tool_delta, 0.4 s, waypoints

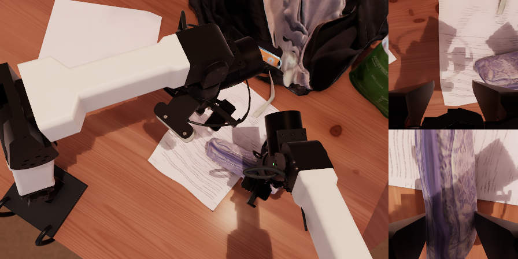R 148 699 71, -9 100 4, 53 1 85, 51. L 12 614 190, -4 100 1, 77 4 -64, 59. Camera 752, 1 97 23, 100 -1 0

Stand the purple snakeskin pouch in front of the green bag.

R496501492500498500459 L502507496496503500501
